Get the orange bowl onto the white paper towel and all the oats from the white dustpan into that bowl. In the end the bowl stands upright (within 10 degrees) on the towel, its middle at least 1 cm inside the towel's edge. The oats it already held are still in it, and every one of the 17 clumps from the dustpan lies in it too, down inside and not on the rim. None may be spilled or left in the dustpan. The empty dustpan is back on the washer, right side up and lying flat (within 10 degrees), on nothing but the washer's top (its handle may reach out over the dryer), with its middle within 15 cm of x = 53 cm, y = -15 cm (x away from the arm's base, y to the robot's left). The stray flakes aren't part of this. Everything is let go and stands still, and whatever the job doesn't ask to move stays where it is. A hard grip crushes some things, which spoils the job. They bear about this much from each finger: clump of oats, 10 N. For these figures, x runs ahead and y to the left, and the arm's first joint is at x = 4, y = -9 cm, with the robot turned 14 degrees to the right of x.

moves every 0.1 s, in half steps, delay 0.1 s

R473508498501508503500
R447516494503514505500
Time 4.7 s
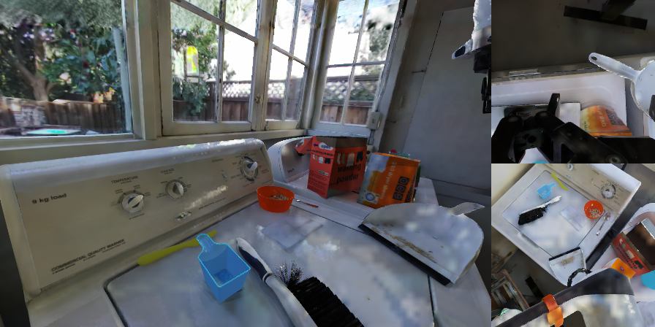C516 R663496393511598483427497432088e687419290

R421524492503522505488
R404528491505526506488
R400530491505528506491
R400532491506528508492
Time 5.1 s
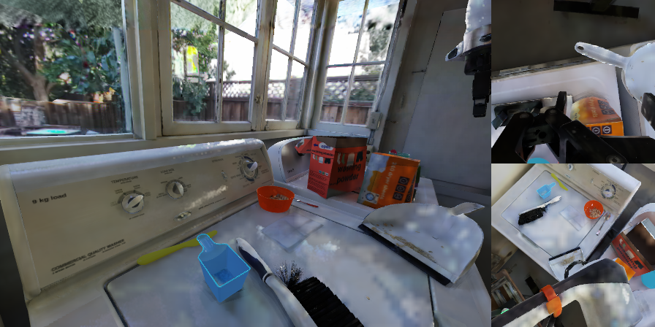C516 R653498392507598483421495439076e686419290

R402532490506530508492
R402530490506530508493
R427522492505524506500
R427522492505524506492
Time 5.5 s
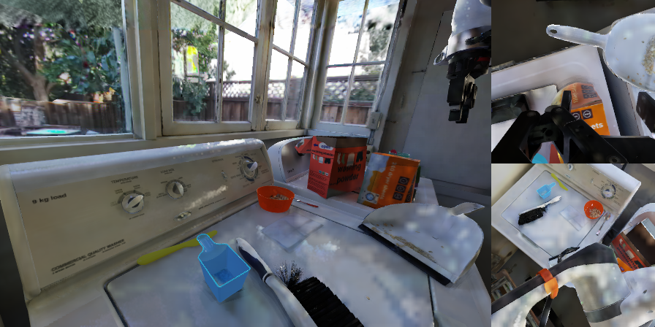C516 R639503391502599485414493449068e684419291

R421524492504526508492
R409528490504530508494
R427524492503524505500
R423524490503524505493
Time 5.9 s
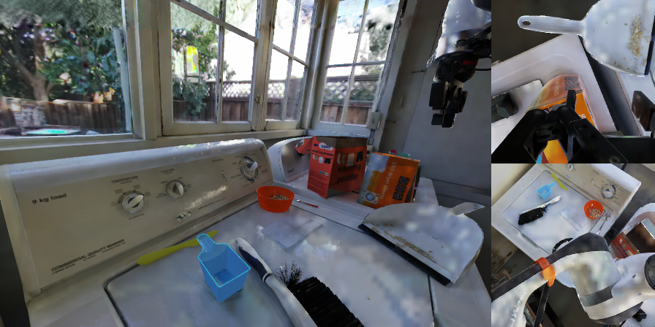C516 R629505390497599486410491458060e682420292

R419526491504526508493
R409528490506528508494
R428524490505522506500
R426524489503524505492
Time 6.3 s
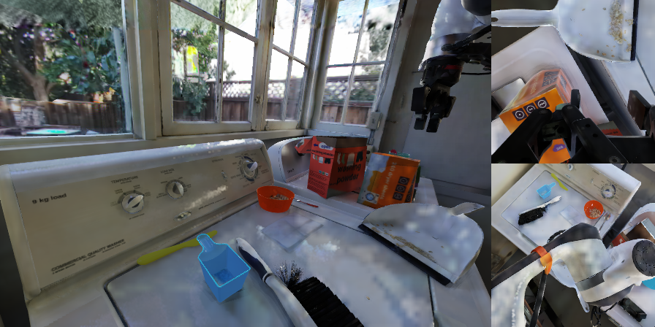C516 R618509389493599488406489468053e680420293

R419526491502526507492
R408530492504528508492
R427526492502522507500
R427530494503522505500
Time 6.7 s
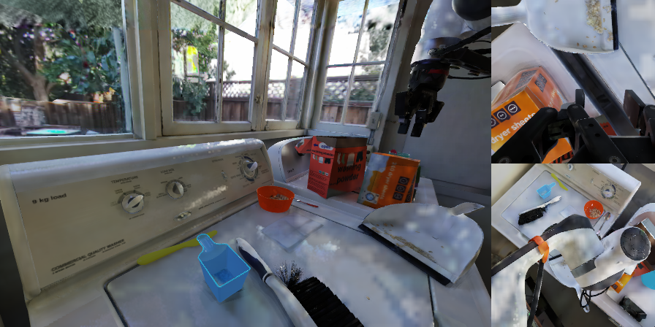C516 R605513388488599491403487480045e677420295

R423534497502524507500
R415538498504526508500
R432532497503520505500
R431538499503520505500
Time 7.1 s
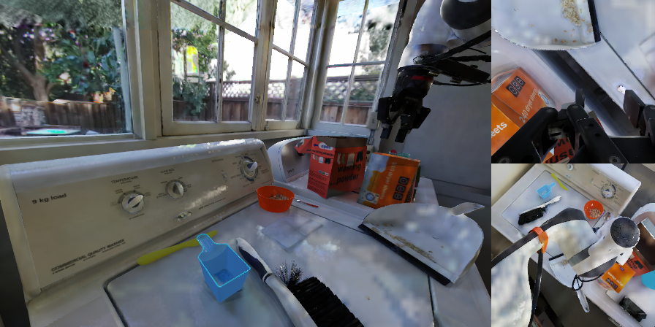C516 R595517387485599494402484490045e674421298

R426542502502522507500
R417546505502524507500
R432538502500520506500
R427540504501520504500
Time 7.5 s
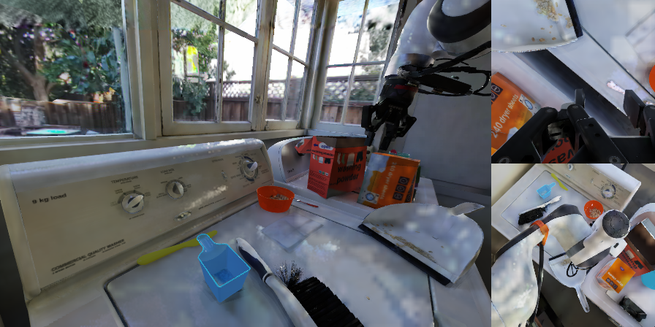C516 R586522388482598497402482497045e670422301

R422540509500520506500
R412544512502522507500
R428536509500518506500
R424540509501520504500
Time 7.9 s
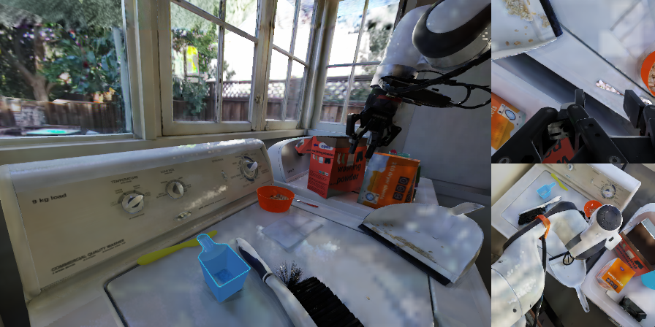C516 R575529388479598500402479507045e665424305

R419540510500520506500
R410544511502522507500
R427536511503518505500
R426540510503518505500
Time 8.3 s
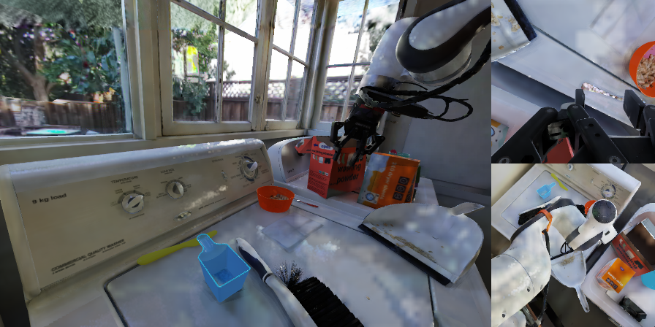C516 R565535389477597502404476515045e659427309

R422542513503520505500
R418544514503522505500
R429538513503518503500
R435536513504516501500
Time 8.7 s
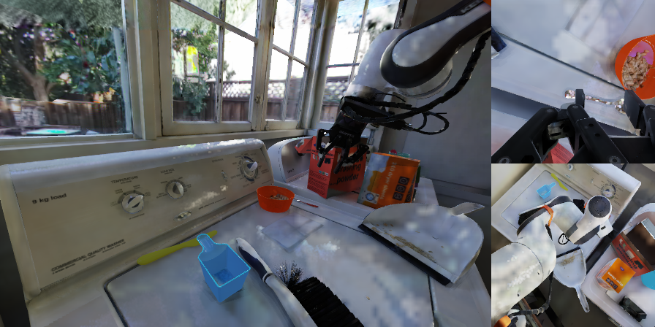C516 R555541389474596505406473523045e653431313

R443530514504514501500
R451526516504512501500
R458522514504512501500
R464518514502510501500
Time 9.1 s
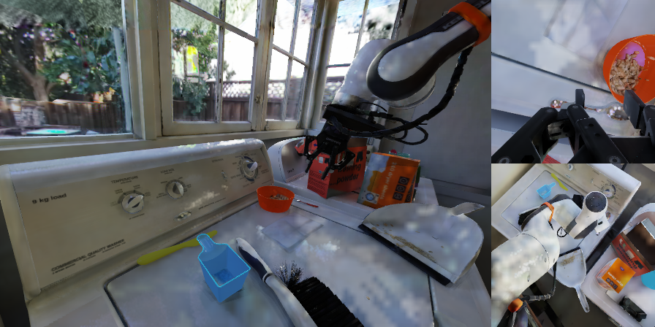C516 R548546389473596507408472529045e648435316

R470516514503510499500
R473514512504508499500
R476512511504508499500
R476512509504506499500
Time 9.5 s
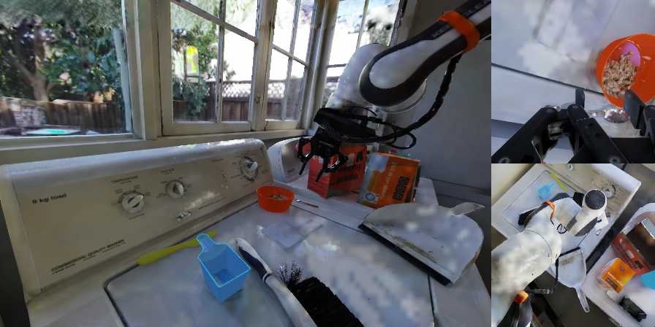C516 R544548390472596508409471531045e645437317

R478512510504506499500
R482510511504506499500
R486508510503506499500
R491504508
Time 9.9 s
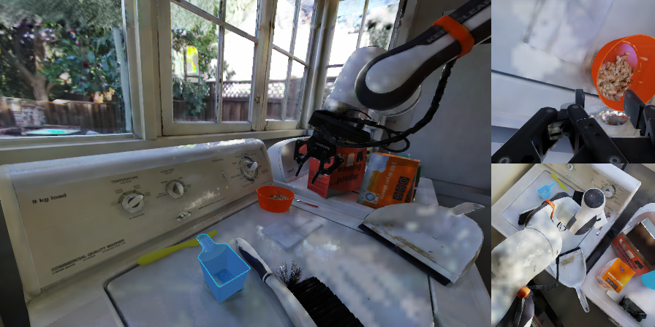C516 R542550390472596509410471533045e643438318

R493502508
R496502507
R496502505
R495502503
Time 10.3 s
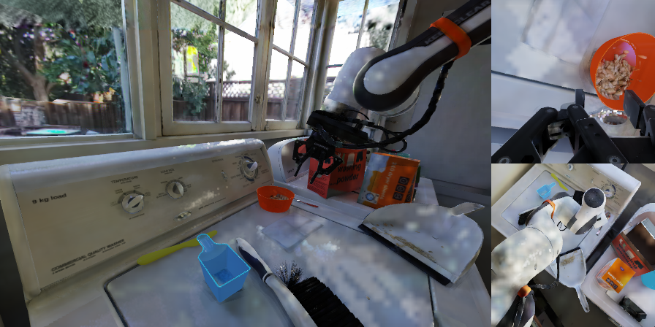C516 R541550391472596509411471534045e643439318

R497502503
hold
hold
hold
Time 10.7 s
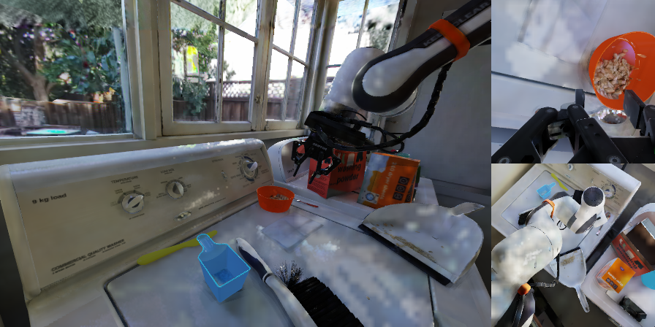C516 R540550391473596510411471535045e642439318

hold
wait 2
R497516497
R491534495
R484556497
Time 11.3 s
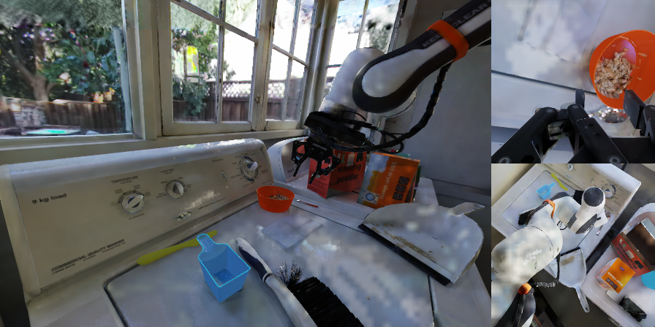C516 R541551392473596510411471535045e641440318

R477572499
R474578502
R473576506
R475560507
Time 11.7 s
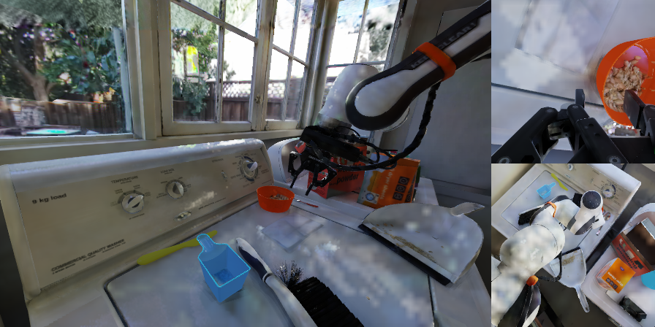C516 R539559391474596510410472534045e638443320

R478544510
R483526507
R487512507
R491504503
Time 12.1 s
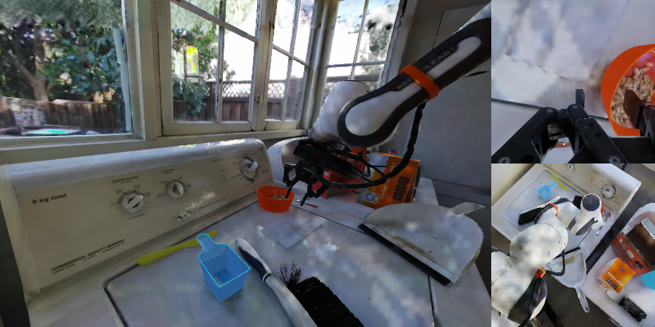C516 R537568392474596510410472534045e634449323

R493500502
R494498500501500503460
R496500501501500503460
R496500499499500502460
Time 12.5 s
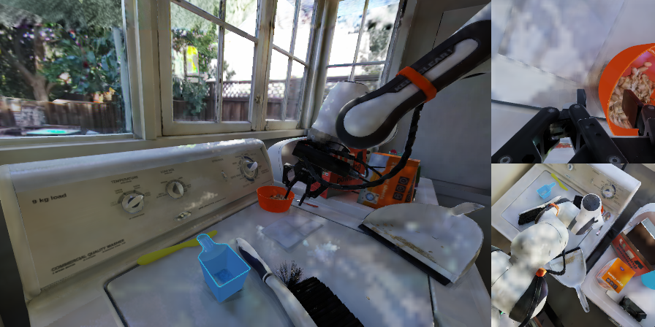C516 R536568392474596510410472534038e634449323

R498502499499500502467
R498500499499500502477
R498500499499500502486
hold
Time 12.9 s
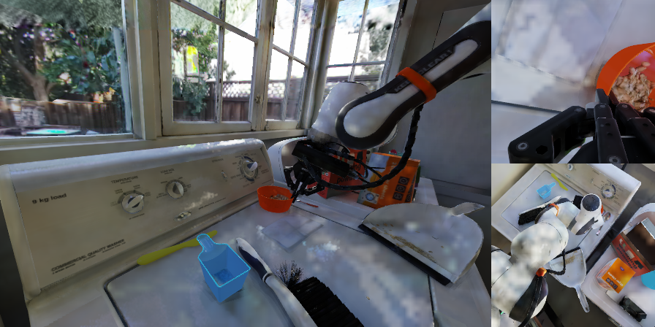C516 R536568392473596511411471534004e634450323

hold
hold
hold
hold
hold
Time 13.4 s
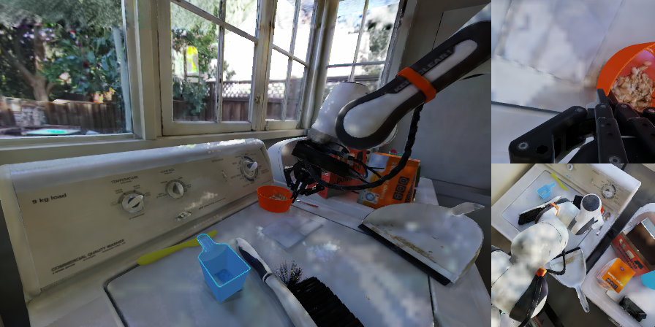C516 R535568392473596511411471534003e634450323

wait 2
R503490499
R504480499
R506466495
R505452491
R508444488
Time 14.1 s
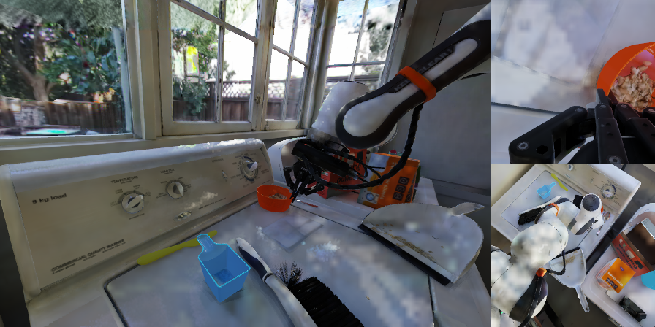C516 R535567392472595511411470535003e634449323

R512442483
R517452478
R520464475497500495497
R522476476495500494497
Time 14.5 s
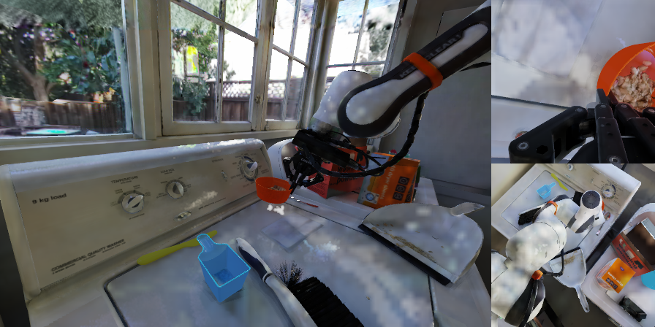C516 R533561392470595512412468534003e635447321

R522484478496500492497
R521488479496500492497
R521490481497500495497
R518490483497500495497
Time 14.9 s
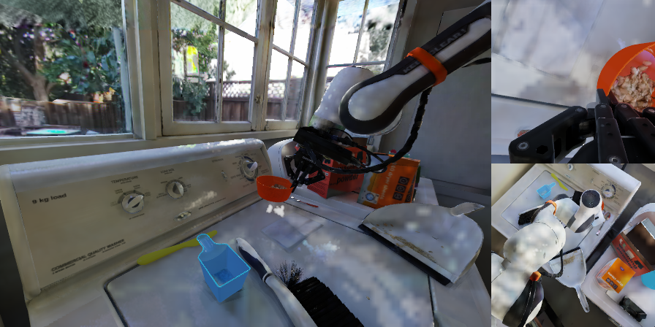C516 R534560392470595511411468534003e636446321

R518488483497500495497
R515488486
R512490489
R508494496
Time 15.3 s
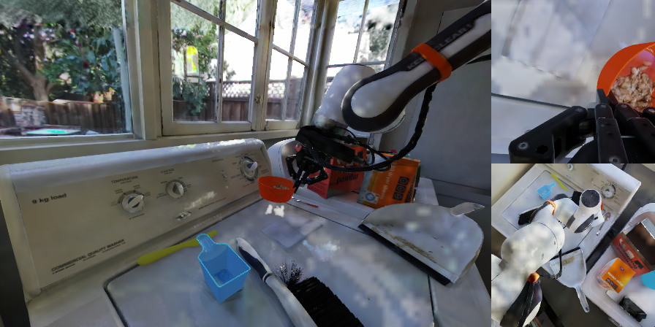C516 R535559390472595510411470534003e637445320

R506500500
R503504503
R501504504
R498504506
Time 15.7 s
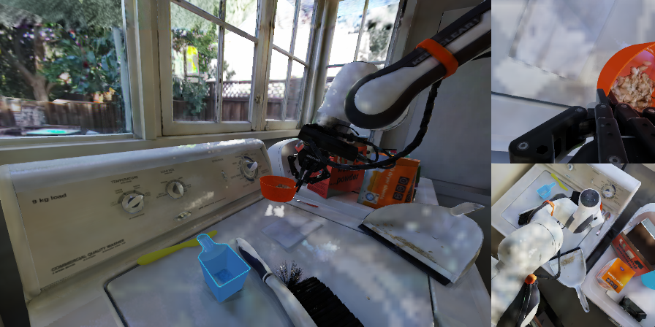C516 R537558389473596510411471534003e638443319

R496502505
R494502505
R495502503
R495502503
R494502505
R496502505
R496502505
R496502505
R494502505
R494502505
R495502503
R497502503
hold
